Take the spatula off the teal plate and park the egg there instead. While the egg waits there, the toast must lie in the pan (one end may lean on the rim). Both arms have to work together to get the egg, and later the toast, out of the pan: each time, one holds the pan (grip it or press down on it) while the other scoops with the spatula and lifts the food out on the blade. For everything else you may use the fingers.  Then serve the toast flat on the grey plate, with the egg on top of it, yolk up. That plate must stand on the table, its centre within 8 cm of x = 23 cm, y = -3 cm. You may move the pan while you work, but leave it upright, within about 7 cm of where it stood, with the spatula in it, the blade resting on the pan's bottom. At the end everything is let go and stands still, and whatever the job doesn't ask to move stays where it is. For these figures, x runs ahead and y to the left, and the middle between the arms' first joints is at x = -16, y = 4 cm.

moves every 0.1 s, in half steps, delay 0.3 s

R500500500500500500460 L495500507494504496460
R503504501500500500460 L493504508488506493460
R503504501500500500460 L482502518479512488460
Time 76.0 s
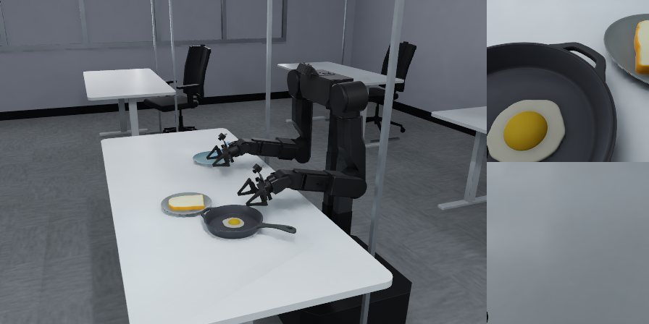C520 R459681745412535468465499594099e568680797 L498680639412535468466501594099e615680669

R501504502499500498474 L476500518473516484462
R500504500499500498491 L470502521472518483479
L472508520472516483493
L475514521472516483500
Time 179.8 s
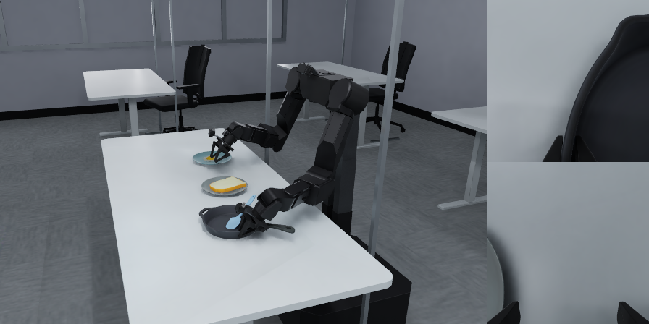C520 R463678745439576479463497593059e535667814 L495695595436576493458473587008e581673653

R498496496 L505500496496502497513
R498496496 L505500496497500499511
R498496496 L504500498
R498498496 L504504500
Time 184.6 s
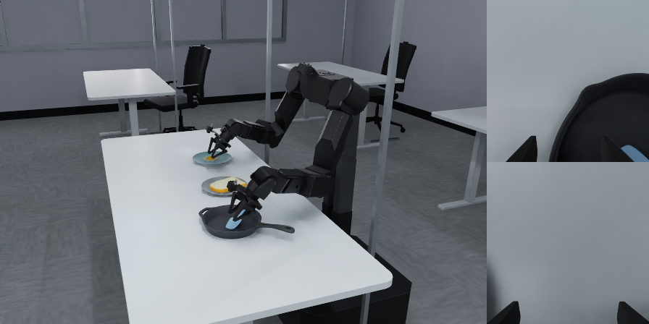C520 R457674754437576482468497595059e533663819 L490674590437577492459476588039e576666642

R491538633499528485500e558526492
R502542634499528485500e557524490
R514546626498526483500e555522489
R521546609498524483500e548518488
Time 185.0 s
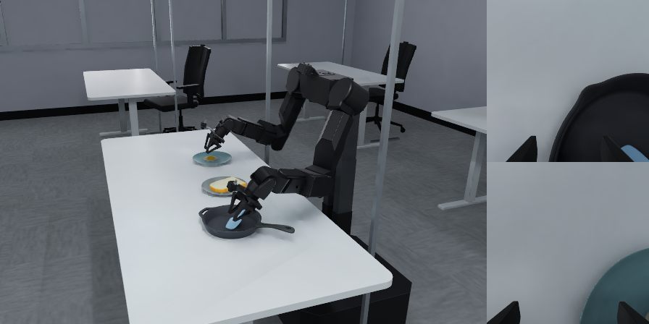C520 R451676776440580491482498598059e542667819 L490674590437577492459476588039e576666642

R523540584498518487500e537514489
R520534550497510490500e527510492
R514526520498506492500e516506492
R510522502497502495500
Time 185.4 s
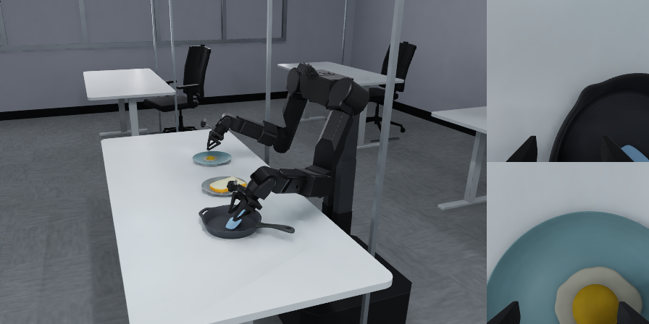C520 R453681798445584499496499600059e549670818 L490674590437577492459476588039e576666642

R507518497
R508518498
R508518498
R508518498
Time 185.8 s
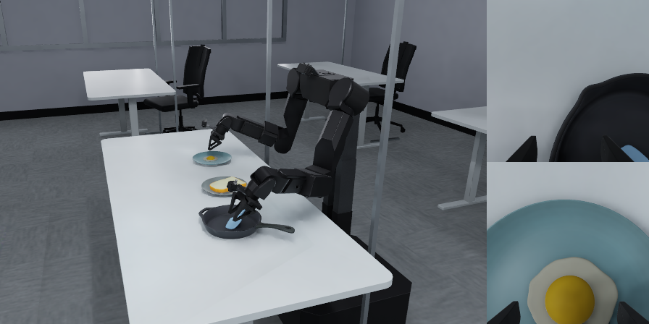C520 R454682801447585500498499600059e551671817 L490674590437577492459476588039e576666642

R508516498
R504510500
R503504501
hold
hold
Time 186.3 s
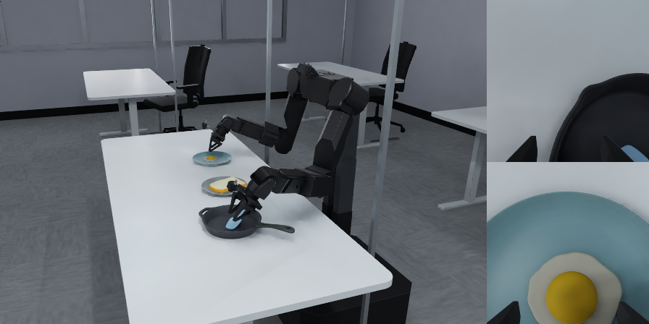C520 R455684800448586499499500600059e552671817 L490674590437577492459476588039e576666642

hold
R500510500
R498518501
R499536503
R501548502
R503548501e508496512
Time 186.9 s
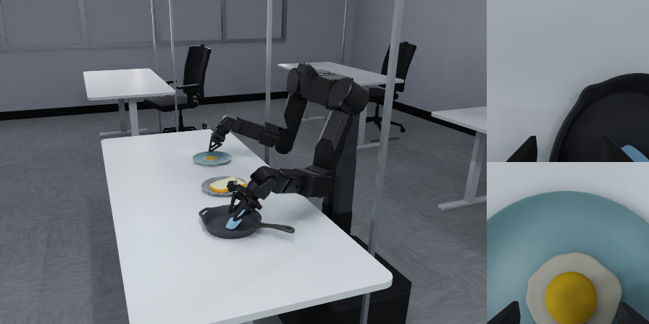C520 R455685800448585499499500600059e553671817 L490674590437577492459476588039e576666642

R504544500e506494513
R504534498
R498526505
R499518503
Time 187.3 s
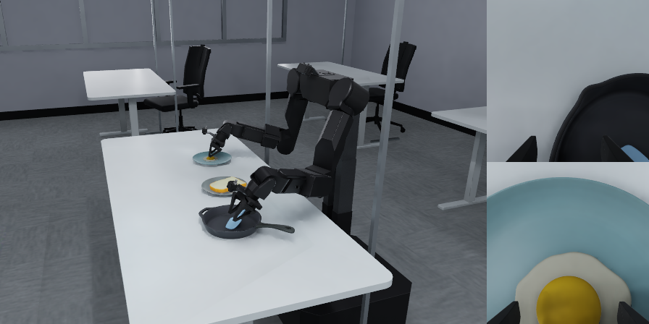C520 R455694800448585499499501600059e554671817 L490674590437577492459476588039e576666642

R501516502
R503512501
R503510501
R503510501503500496495
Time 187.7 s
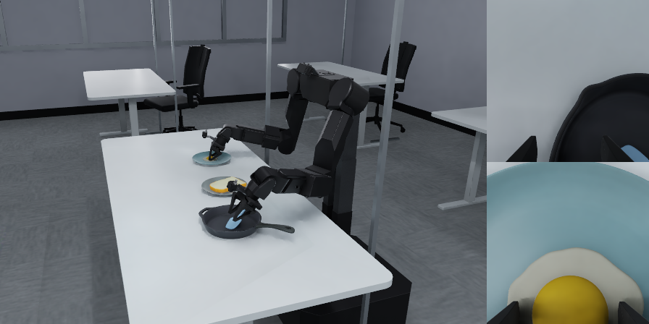C520 R454696801447585499499500600059e555671817 L490674590437577492459476588039e576666642

R504510503503500496495
R502508499501500497495
R502508499501500497495
R502508499501500497495
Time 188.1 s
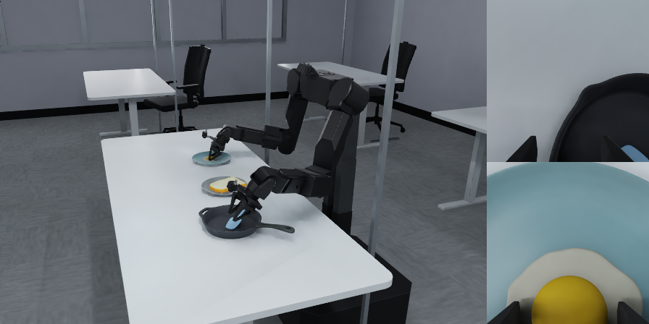C520 R454696801447585499499500600055e555671817 L490674590437577492459476588039e576666642

R502508499501500497495
R502508499501500497495
R502508499501500497495
R502508499501500497495
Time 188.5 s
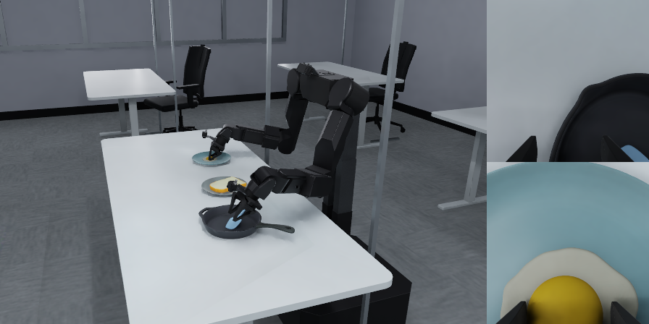C520 R454696801447585500499500600049e555671817 L490674590437577492459476588039e576666642

R503508501501500497495
R504508503501500497495
R504508503501502497495
R504508505501502497495
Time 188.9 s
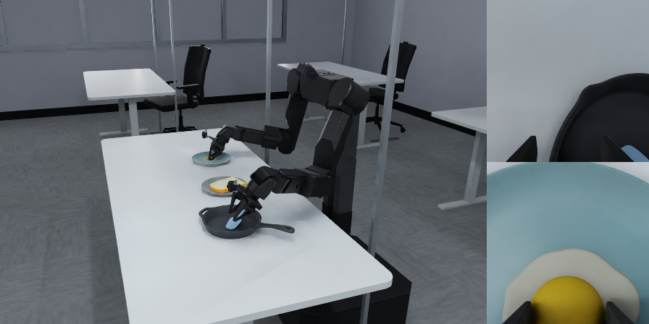C520 R454696800447585499499500600043e555671817 L490674590437577492459476588039e576666642

R504508505501502497495e502496508
R504508505501502497495
R504508503501500497495
R504508505501500497495
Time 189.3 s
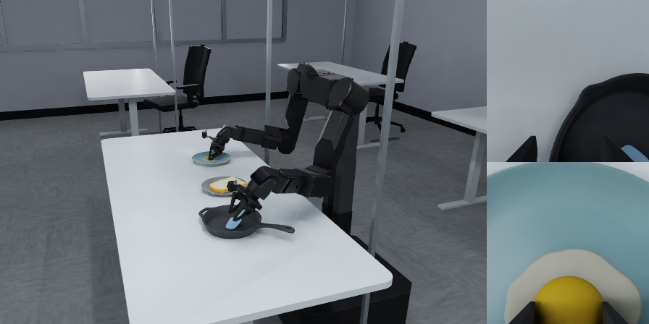C520 R454696800447585500499500600039e555671818 L490674590437577492459476588039e576666642

R504510505501500497508
R504510505
R504506503
R501504502
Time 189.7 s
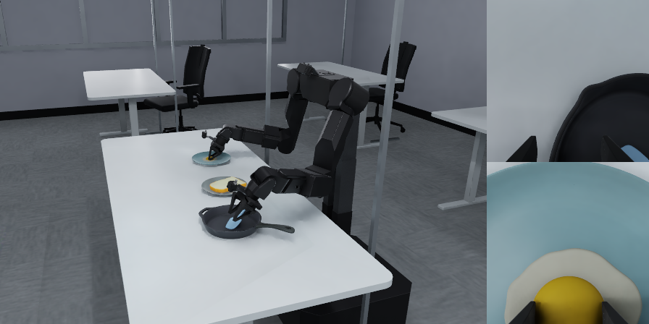C520 R454696800447585500499499600039e554671818 L490674590437577492459476588039e576666642

R498500501
R493494499
R490484498
R488474497
R488456497
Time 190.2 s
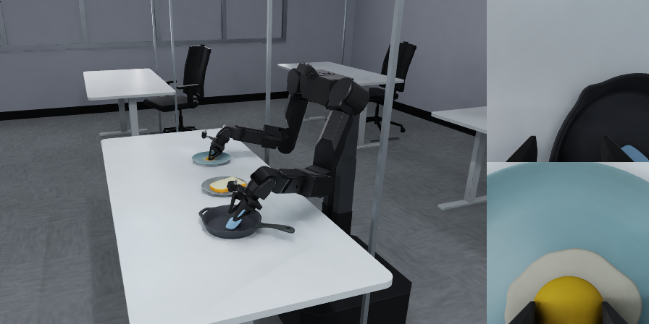C520 R454696800448586500499499600039e554671818 L490674590437577492459476588039e576666642

R488438497499500507500
R485444496500498509500e484486519
R480452496499498512500e486488518
R483462497501498511500
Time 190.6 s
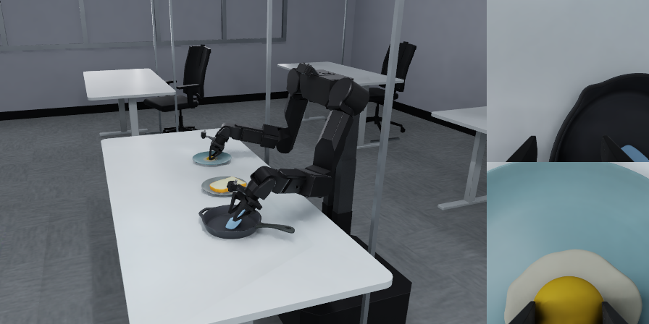C520 R455695801454589501500499600039e552670819 L490674590437577492459476588039e576666642

R486466493498498510500
R487466491498498510500
R487466491498498510500
R488474494500500509500
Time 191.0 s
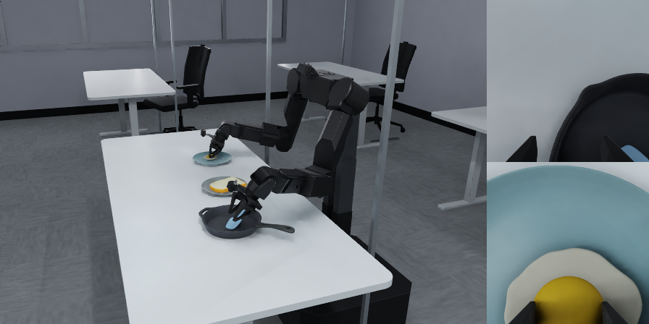C520 R455694801453588501500499600039e551669821 L490674590437577492459476588039e576666642

R490482498
R496490500
R496494502
hold
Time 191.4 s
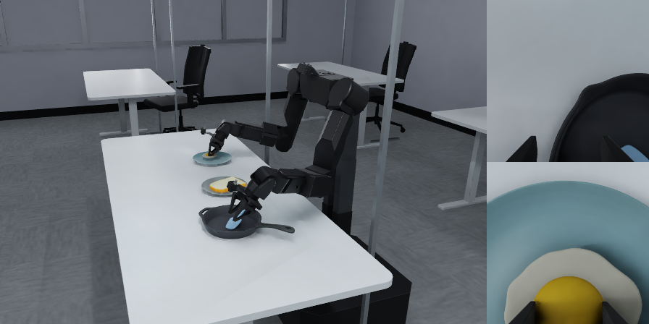C520 R453690800449586500499499600039e551669821 L490674590437577492459476588039e576666642

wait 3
R504498489500496500500
R507496477
R514490451500490500500
R519490429500486500500
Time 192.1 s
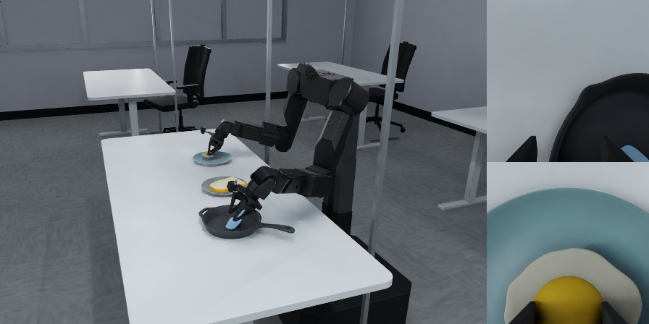C520 R453689800449586500499499600039e551669820 L490674590437577492459476588039e576666642

R515492435498488501500e495502494
R516494432497490499500e493500495
R520492431499486498500
R516488432499486503500
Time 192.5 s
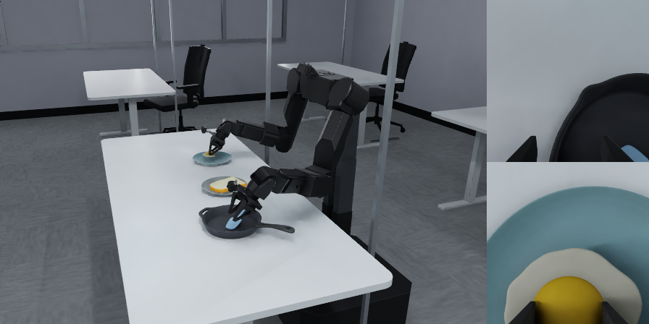C520 R456687790449586497493499600039e550669819 L490674590437577492459476588039e576666642

R517490430499488503500
R522498421497488499500e490508480
R522498421497486499500e486504485
R521500423500484500500
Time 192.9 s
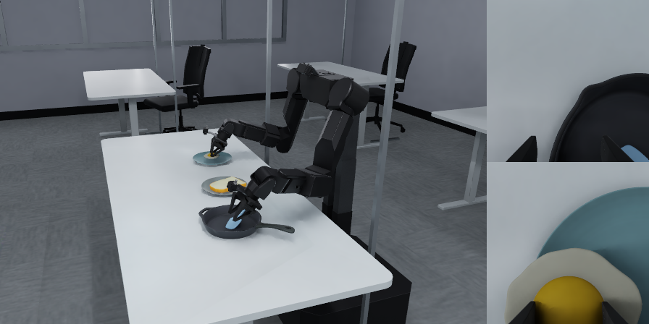C520 R459685780449586494486498599039e548670818 L490674590437577492459476588039e576666642

R520502426500486500500
R522504421497486499500
R523504418497486499500
R524504420498486501500e484506472
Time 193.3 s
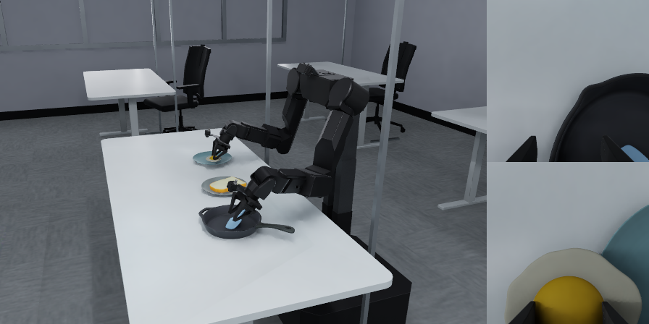C520 R462685766450586490477498597039e546671814 L490674590437577492459476588039e576666642

R523504418497486499500e482504476
R523504423500486500500
R520502422500488500500
R525506417497486499500
